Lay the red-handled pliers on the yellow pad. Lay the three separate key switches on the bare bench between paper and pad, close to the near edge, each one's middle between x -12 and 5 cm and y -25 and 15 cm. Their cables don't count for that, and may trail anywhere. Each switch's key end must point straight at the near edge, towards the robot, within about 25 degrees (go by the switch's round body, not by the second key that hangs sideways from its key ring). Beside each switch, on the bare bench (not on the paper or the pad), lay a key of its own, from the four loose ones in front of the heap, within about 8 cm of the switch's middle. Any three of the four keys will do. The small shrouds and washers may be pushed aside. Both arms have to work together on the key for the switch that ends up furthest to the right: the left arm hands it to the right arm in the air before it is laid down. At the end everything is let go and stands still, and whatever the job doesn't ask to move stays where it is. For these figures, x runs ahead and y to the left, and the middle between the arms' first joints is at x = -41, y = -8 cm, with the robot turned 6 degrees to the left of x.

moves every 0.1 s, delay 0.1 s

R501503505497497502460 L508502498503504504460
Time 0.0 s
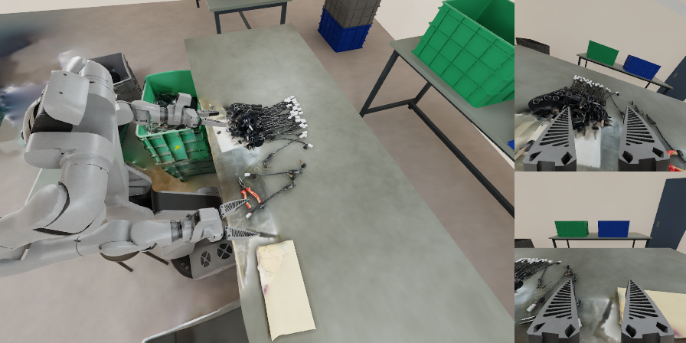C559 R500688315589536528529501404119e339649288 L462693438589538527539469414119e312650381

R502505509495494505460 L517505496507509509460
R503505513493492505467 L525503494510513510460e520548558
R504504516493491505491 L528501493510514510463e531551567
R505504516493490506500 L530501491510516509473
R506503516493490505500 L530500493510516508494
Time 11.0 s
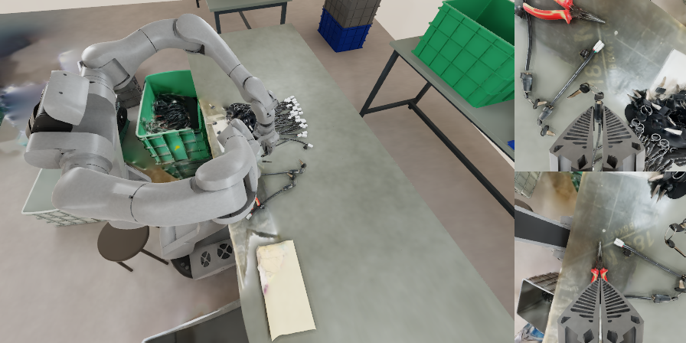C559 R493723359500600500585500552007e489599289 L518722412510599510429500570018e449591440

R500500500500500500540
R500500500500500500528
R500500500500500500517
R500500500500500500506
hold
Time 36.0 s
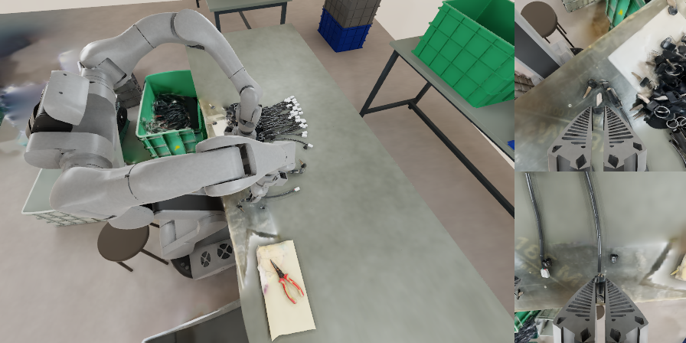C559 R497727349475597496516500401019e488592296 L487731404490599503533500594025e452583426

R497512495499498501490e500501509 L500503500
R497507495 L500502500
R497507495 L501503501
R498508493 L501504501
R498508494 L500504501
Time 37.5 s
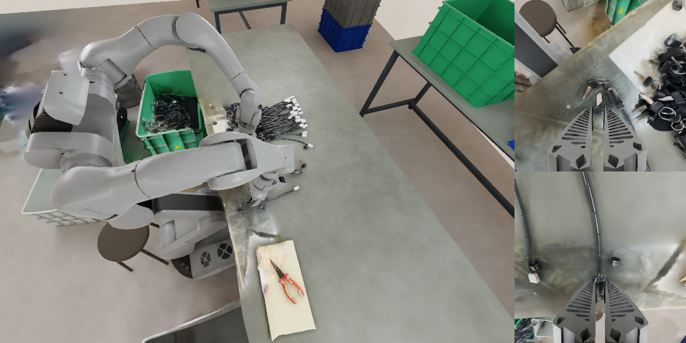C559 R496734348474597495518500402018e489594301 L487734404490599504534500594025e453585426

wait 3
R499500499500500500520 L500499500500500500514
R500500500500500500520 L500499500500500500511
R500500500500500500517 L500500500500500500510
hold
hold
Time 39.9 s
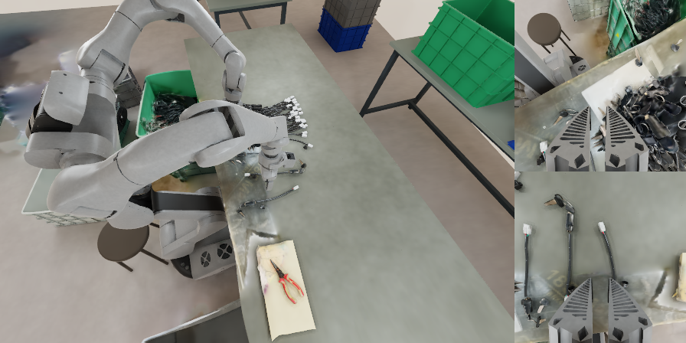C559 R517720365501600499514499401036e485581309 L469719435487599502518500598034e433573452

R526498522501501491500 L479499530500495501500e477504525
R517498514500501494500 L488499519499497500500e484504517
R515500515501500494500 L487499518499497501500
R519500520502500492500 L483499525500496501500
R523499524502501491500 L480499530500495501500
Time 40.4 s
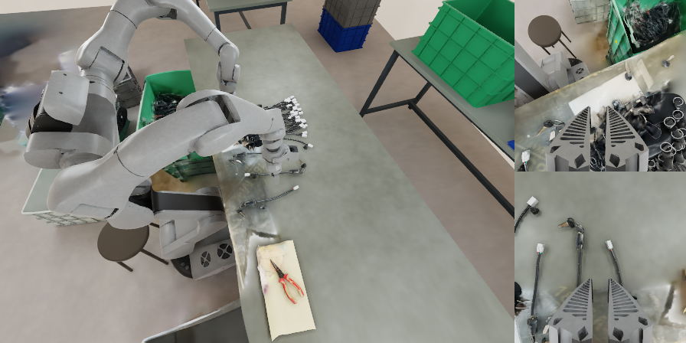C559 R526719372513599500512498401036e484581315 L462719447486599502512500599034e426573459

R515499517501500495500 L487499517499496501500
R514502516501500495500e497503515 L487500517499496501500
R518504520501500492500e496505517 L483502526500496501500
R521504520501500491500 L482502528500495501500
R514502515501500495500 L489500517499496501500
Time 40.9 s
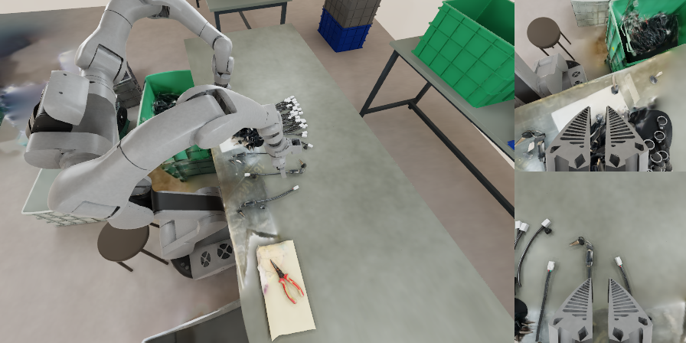C559 R536720380525597501510499401036e482583321 L454720460484599501505500600034e418575466

R511503513501500496500 L490502514
R511505513501500495500 L490505515500498501500
R509505512501500496500 L490505513500497501500
R507504511501500497500 L491504510
R506503509501499497500 L491503508499498501500
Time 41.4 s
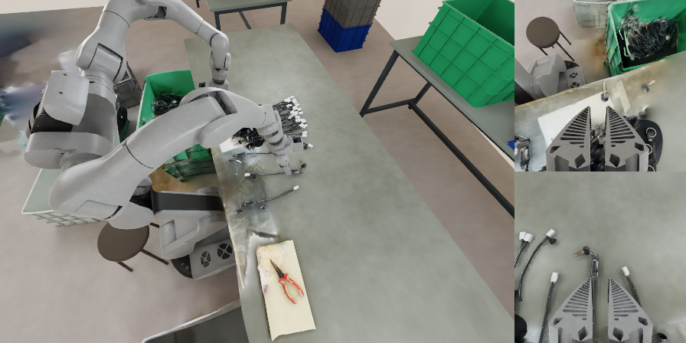C559 R542722385532595502509499400036e482587325 L450721468483599500501500600034e413577469

R505503508501499497500 L494502506
R504502507 L495502505
R503502505500500498500 L494503504500499500500
R504501505 L494503504
R504501504 L496502504500499500500
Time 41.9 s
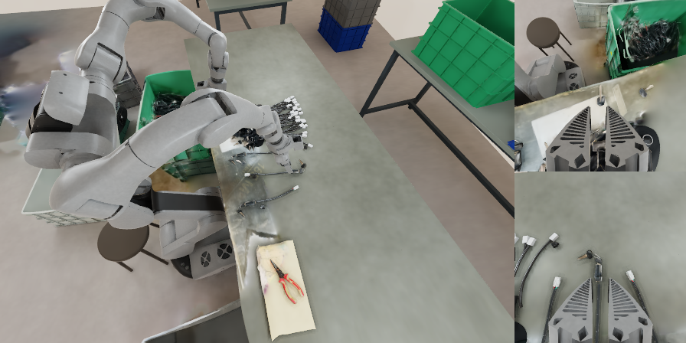C559 R544723388536593503509500400036e482589326 L448723471483599500499500600034e411579471

R504502505500499498500 L497501504
R501502503 L497501503
R501501502 L498500501
L498500500
hold
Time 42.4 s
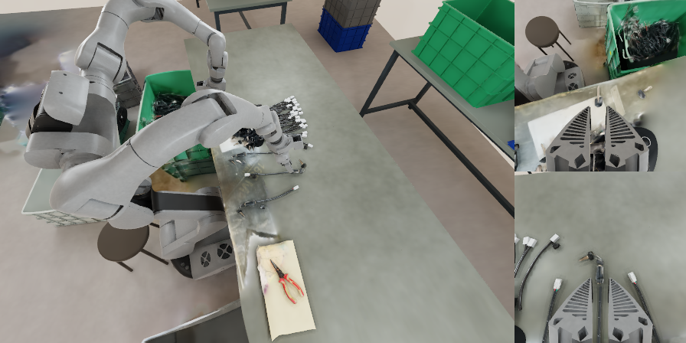C559 R545724389537593503509500400036e482591327 L447723472483599500498500600034e410579471

hold
L498500500
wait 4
R505508501 L498509500
R508515501 L497516500
R506518500 L496518498
R504515500500499501500 L497515498
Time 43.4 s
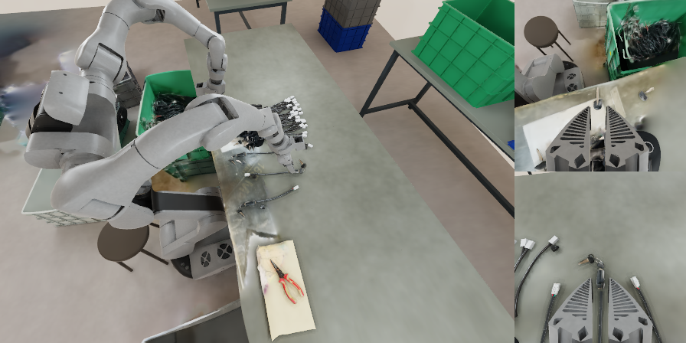C559 R548727390538592504510500400036e483594328 L446727473483599500498500600034e410581472

R504512499 L498512498
R502509498 L499509498
R501508498 L500507498
R501507499 L500507499
R501506499 L500506499
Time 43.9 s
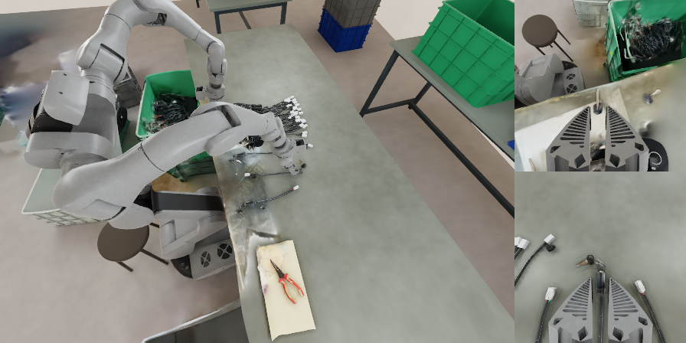C559 R550731390538593504510500401036e484600328 L444732473482598500498500600034e411584472

R501506498 L501506499
R501507498 L501506499
R501507499 L501506499
R500504499 L502503499
R499502498 L503501499
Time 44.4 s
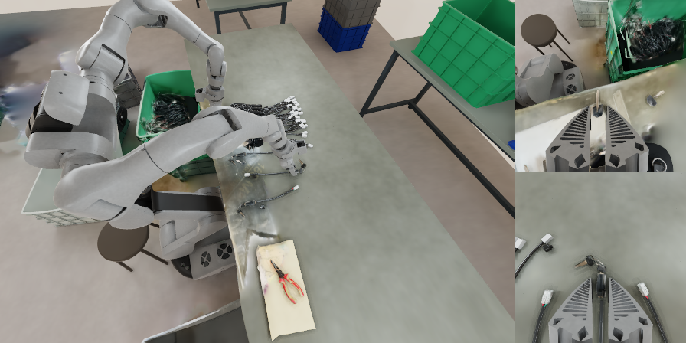C559 R551734390538593504510500401036e484603328 L443734472482598500498500600034e412585472

R499501498 L503501499
R499501498 L503501499
R499501498 L503500499
R499501498 L503500499
L502500499
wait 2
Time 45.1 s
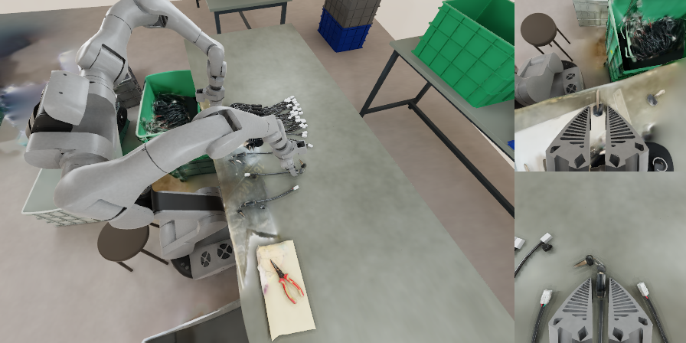C559 R551734390537593504510500401036e484603328 L444734472483599499498500600035e412585472

hold
hold
R500500500500499500464 L500500500500499501465
R500500500500499500464 L500500500500499501465
R501500500500500500482 L499501501500500500483
R501500500500500500483 L497500502
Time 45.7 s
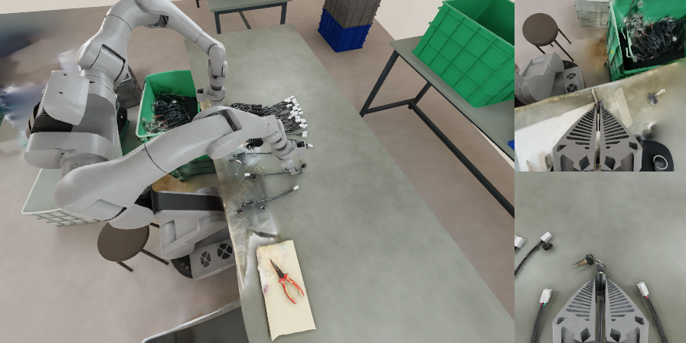C559 R551734390537593504511500401019e484603328 L445734472483598499497500600002e413585472

R500500500500500500483 L497499500
R500500500 L497497501
R501500500 L498498502
R497476499 L500475498
R493452498 L501452494
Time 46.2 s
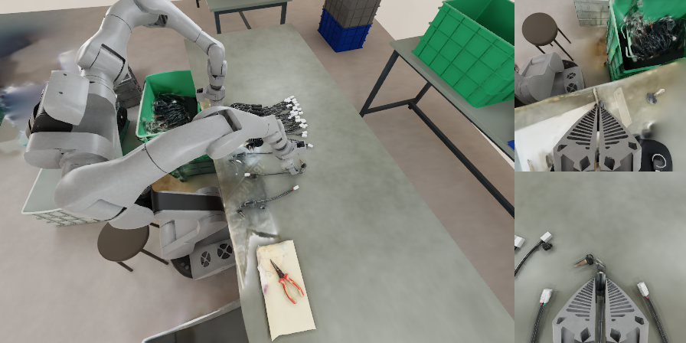C559 R550733389537593504511500401019e484602328 L444732472483598499497500600001e412584472

R497460502 L504464496
R501482503 L502487500
R498497504 L497498500
R498499504 L497499499
R497499504 L497500499
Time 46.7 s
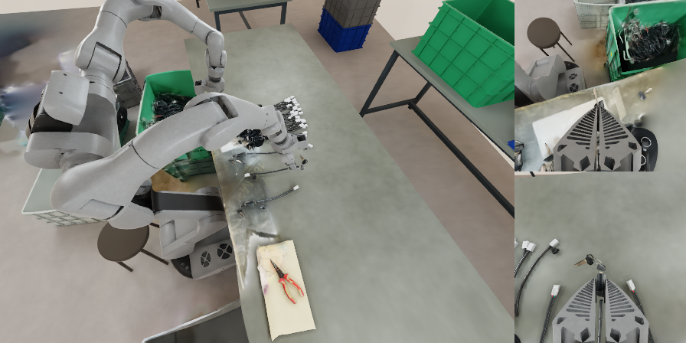C559 R550723388538593504511499401019e483592326 L446721471483599500498500600001e408578472

R497499504 L497500500
R499499503 L498500500
R500499502
R500499502
hold
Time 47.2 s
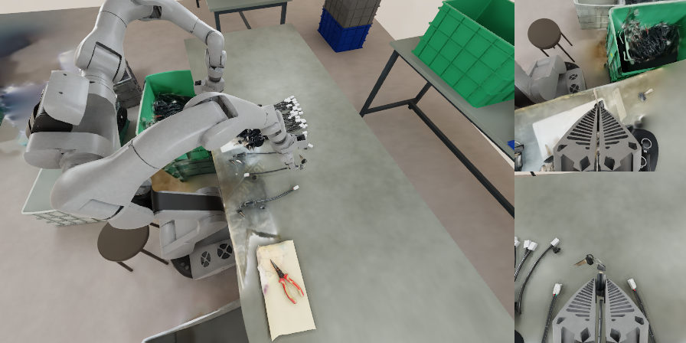C559 R549723389537593504511500401019e483591326 L445721470483598499498500600001e408578472

hold
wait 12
R491483497502506502490
R481466495504512503490
R482461492505515503490
R483464491505516503490
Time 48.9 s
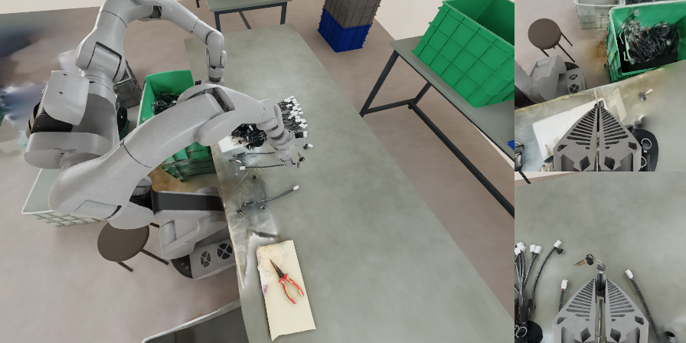C559 R543715388534594504499504400019e482585324 L445721470483598499498500600001e408578472

R487478491505517504490
R491489492505518504490e502495487
R492496491505518504490
R492499490505519505490
R491499491504519505490
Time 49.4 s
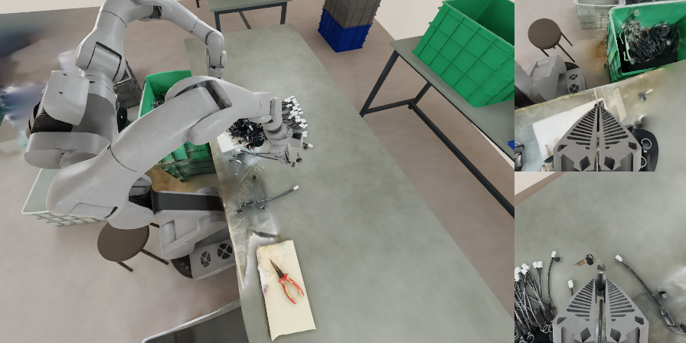C559 R536706385528596503467513406019e481577318 L445721470483598499498500600001e408578472

R492499492504518505490
R491500491504518504490
R491500491503518504490
R491499492503518504490
R492498492503519504490
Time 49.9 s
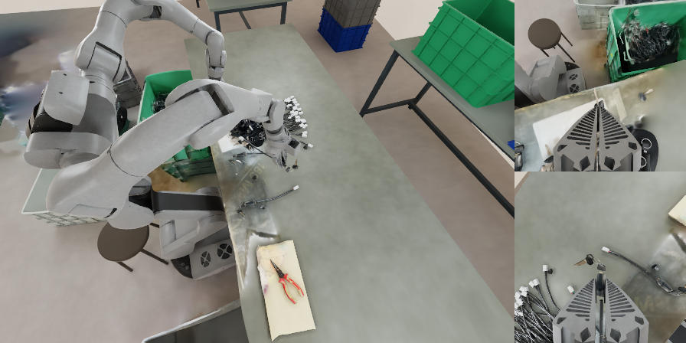C559 R531705381521598502437515424019e482577316 L445721470483598499498500600001e408578472

R492499492503519504490
R492500492502518504490
R492500493502519504490
R492500494502519504490
R492501494502519504490
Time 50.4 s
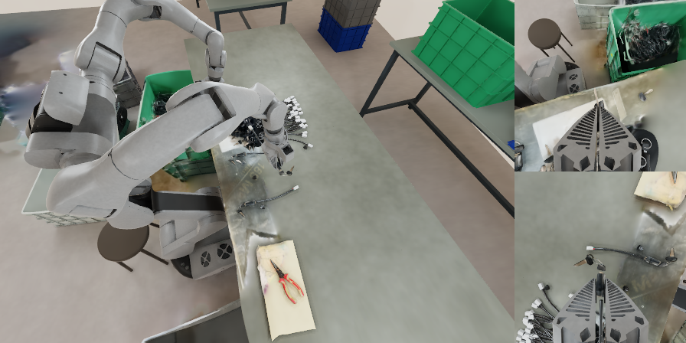C559 R526704378513599500413512451019e482578314 L445721470483598499498500600001e408578472

R491502495501519504490
R491502496501519504490
R491502496501519504490
R491502495500519504490
R492502495500519503490
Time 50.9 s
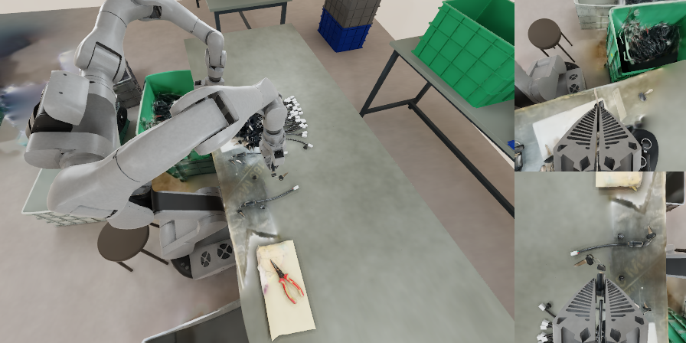C559 R520704377505600500401505485019e483581315 L445721470483598499498500600001e408578472

R491502496499519503490
R491502495499519504490
R491502496499518504490
R491503496499518503490
R491504498498519503490
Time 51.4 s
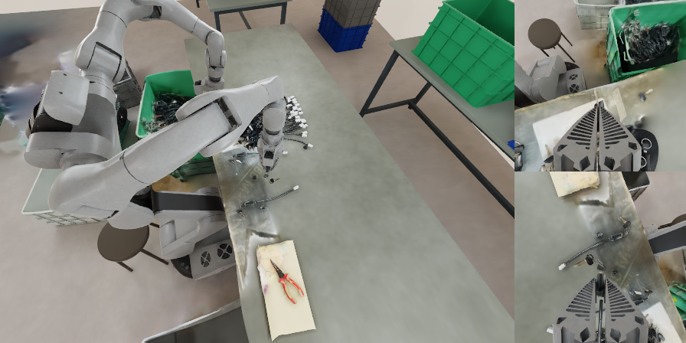C559 R514704376497600499402498520019e484585317 L445721470483598499498500600001e408578472

R491504498498519503490
R491504499497518503490
R493505496496519503490e495499514
R493505497496519503490e494496514
R497502501497517501490
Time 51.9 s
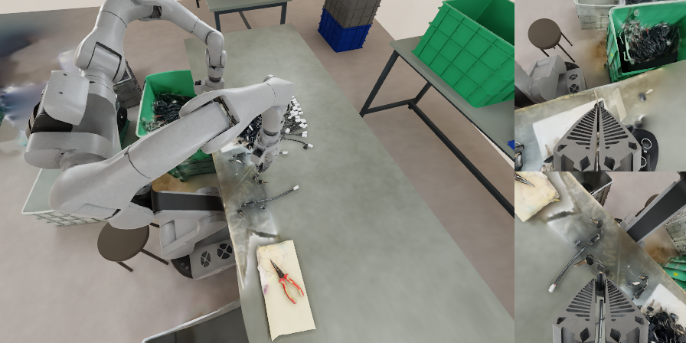C559 R507705376488599498416491553019e484588321 L445721470483598499498500600001e408578472

R495502499496518502490
R494503498495518502490
R494503498495517502490
R494503498495517502490
R494503497495518502490e501500499
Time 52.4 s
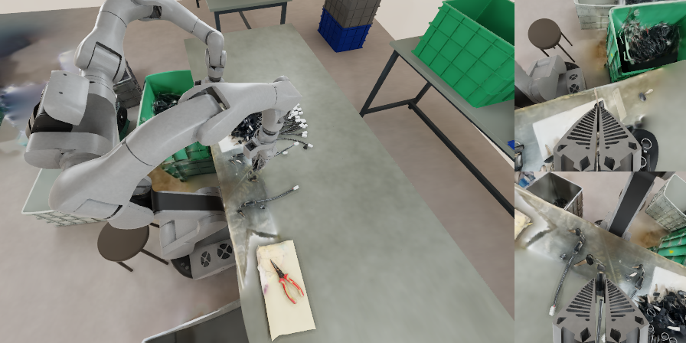C559 R502706378481598498440490579019e482587326 L445721470483598499498500600001e408578472

R493504497494517502490e503501494
R490513494494518502490
R486522491493518502490
R486528490494515502490e506508492
R488533490495511501490e510516487
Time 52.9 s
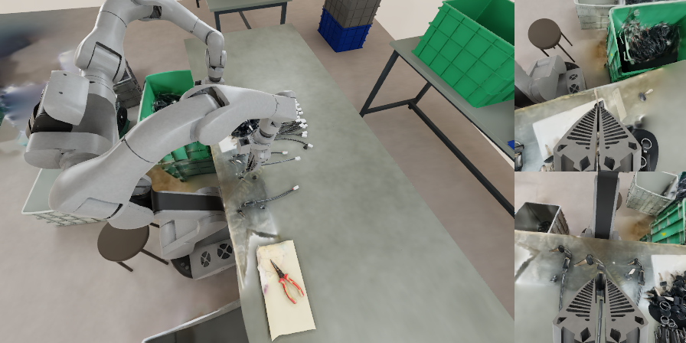C559 R495711379475597496468495595019e481587326 L445721470483598499498500600001e408578472

R488533490496510502490
R492523491497506501490
R494520495498504501490
R497521495499503500490e508519489
R498520494e509521487
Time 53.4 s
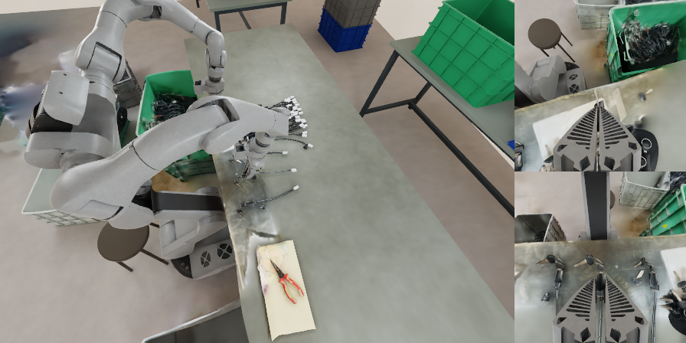C559 R490723378473596496479498598019e484592323 L445721470483598499498500600001e408578472

R500517493498502500490
R499514494498502500490
R499511497
R499508497
R500508496e502510496
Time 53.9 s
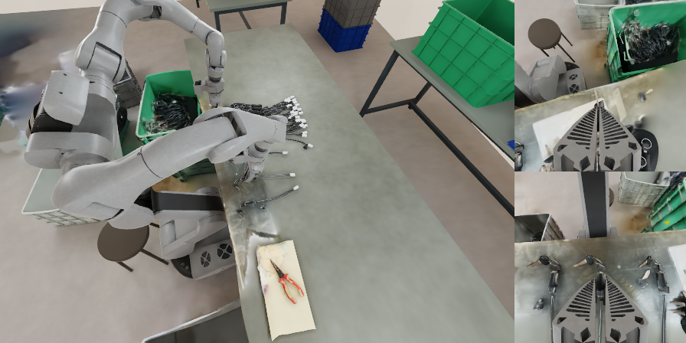C559 R489729377473596496482499598019e486598321 L445721470483598499498500600001e408578472

R501508496e503511496
R501509495
R501509495
R501508496
R501506496
